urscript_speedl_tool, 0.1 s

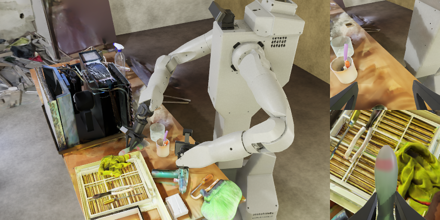R -182 1158 1351, -41 81 -41, -72 -1 70, 22. L 114 1114 1328, 15 34 93, 99 0 -16, 68. Camera 1340, 0 56 83, 100 0 0

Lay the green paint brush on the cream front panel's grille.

speedl(in_tool([0.026, -0.039, 0.043, -0.05, -0.02, 0.06]), a=5) # right
rq_move(255) # right
speedl(in_tool([0.000, 0.000, 0.000, 0.00, 0.00, 0.00]), a=5) # left
rq_move(59) # left
